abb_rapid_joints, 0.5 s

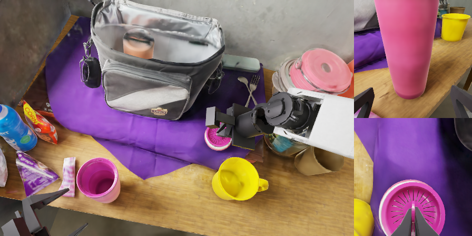R joints -51 -61 85 108 -26 -43 27, 490 -197 113, 21 27 -94, 96 -26 13, 4. L joints -23 44 -17 -97 28 -23 42, 366 185 73, 44 -89 -13, -90 -44 0, 89. Camera 302 52 643, 41 -23 -88, -18 -97 16
T_ROB_R: MoveAbsJ [-51.2,-60.9,84.5,107.7,-26.5,-43.4,26.7], vmax, fine, tool0;
T_ROB_R: g_MoveTo 4.2;
T_ROB_L: MoveAbsJ [-23.0,43.6,-17.0,-96.8,28.2,-23.1,41.5], vmax, fine, tool0;
T_ROB_L: g_MoveTo 88.8;

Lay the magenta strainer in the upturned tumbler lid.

T_ROB_R: MoveAbsJ [-51.4,-60.7,84.7,107.6,-26.2,-43.9,26.8], vmax, fine, tool0;
T_ROB_R: g_MoveTo 16.3;
T_ROB_L: MoveAbsJ [-23.0,43.6,-16.7,-96.4,28.2,-23.9,41.6], vmax, fine, tool0;
T_ROB_L: g_MoveTo 89.6;
